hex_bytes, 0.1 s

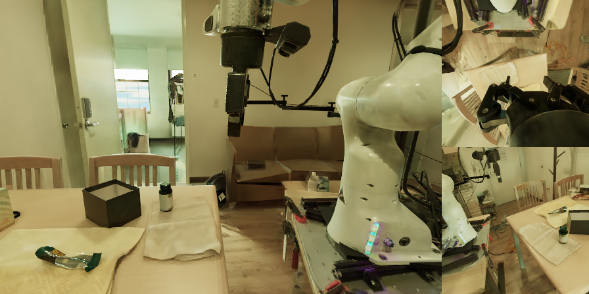R 31 59 402, -4 99 11, -17 10 -98, 88. Camera 415, 0 22 98, 100 -1 0

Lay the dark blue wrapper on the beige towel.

73B81185D8007FE800007
